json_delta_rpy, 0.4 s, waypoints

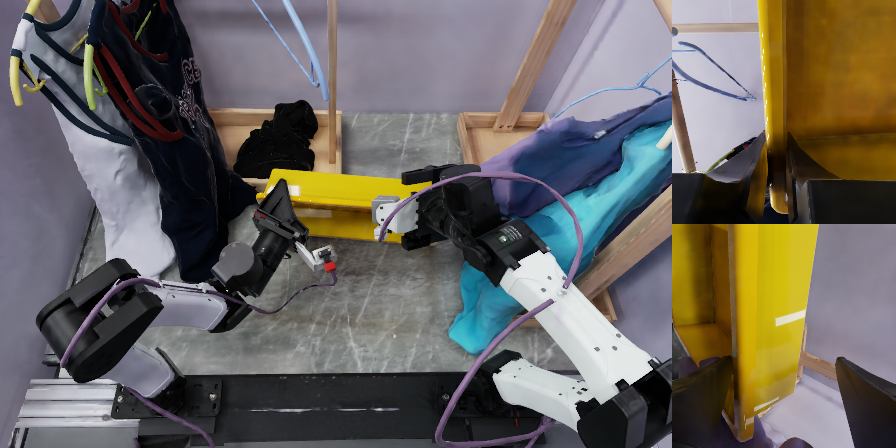R 316 -179 253, 74 37 -56, 59 5 81, 86. L 328 86 245, 86 -48 16, 18 0 -98, 12. Camera -181 -4 963, 52 -1 -86, 0 -100 1

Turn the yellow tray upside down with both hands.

{"right": {"position": {"x": 9.4, "y": -5.3, "z": -2.0}, "rotation": {"roll": 3.7, "pitch": 21.9, "yaw": -3.0}, "grip": 1.00}, "left": {"grip": 0.00}}
